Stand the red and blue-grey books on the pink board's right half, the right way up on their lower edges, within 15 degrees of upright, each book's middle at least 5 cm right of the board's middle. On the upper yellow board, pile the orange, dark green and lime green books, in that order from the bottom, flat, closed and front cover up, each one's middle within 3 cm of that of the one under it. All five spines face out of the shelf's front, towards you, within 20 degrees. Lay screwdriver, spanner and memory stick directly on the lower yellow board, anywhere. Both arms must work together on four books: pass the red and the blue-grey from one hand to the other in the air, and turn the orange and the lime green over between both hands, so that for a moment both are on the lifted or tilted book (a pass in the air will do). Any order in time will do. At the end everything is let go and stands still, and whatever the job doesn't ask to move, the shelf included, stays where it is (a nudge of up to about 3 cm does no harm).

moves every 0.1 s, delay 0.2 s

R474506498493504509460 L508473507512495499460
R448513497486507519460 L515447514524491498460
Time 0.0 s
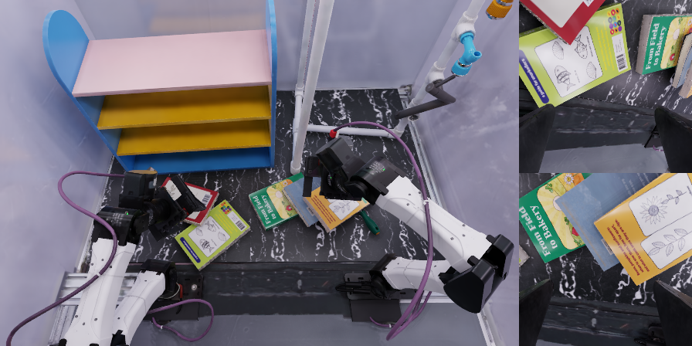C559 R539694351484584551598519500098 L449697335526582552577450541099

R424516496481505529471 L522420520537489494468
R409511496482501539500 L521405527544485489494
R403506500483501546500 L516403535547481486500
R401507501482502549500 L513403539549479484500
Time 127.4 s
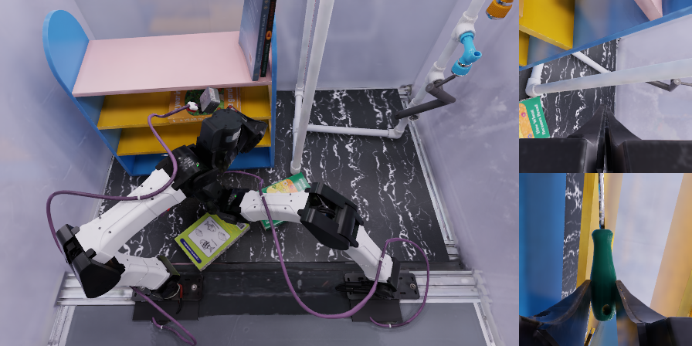C559 R447694382446525581487403521024 L499651377533530590560420505000

R500497499
R499497499
R500497499
R500497500
R499497515
R499496530
R498497528
R500507537
R500525537498501493490
R496533532498500491490
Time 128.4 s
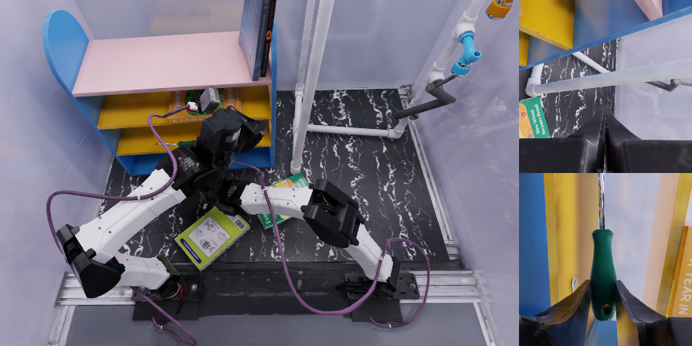C559 R447685387444519581494402519024 L499651377533530590560420505000

R495541529497499490490
R497545526496499488490
R496544522496499489490
R497540520496499490490
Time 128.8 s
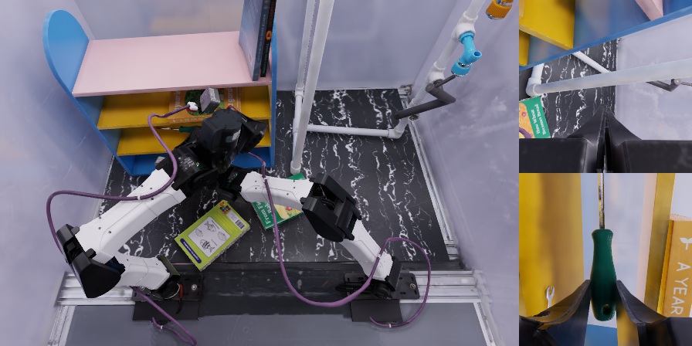C559 R447682396445516582497402517024 L499651377533530590560420505000

R497539517496499490490
R498539516496500490490
R498540513496500490490
R499544511496500490490
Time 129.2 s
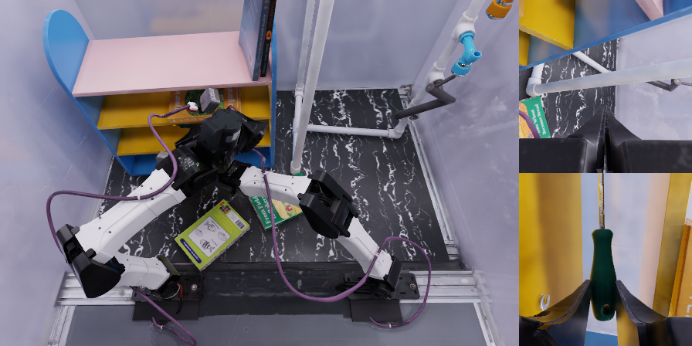C559 R446682401444516581497402518024 L499651377533530590560420505000

R499548509496500490490
R499550508496500490490
R500548508496500490490
R500545507496501491490
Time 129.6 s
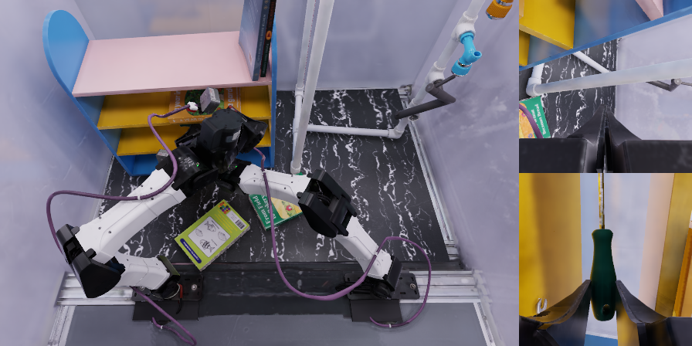C559 R446683402444517581496402518024 L499651377533530590560420505000

R501542507497501491522
R501541507497501492522
R501541507497501491520
R501541507497501492500
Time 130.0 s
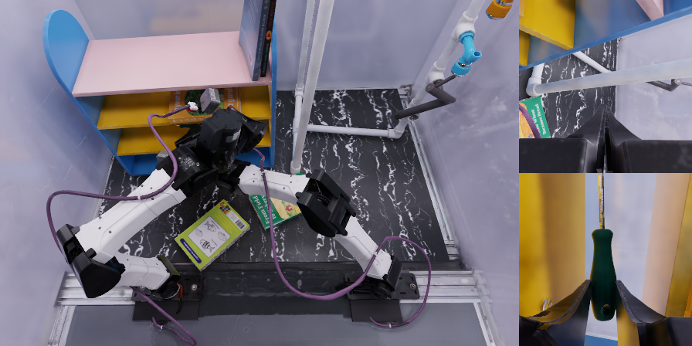C559 R445684403444518581495402518043 L499651377533530590560420505000

R501537506497501492500
R501528504497501494500
R501514502498500497500
R501503499
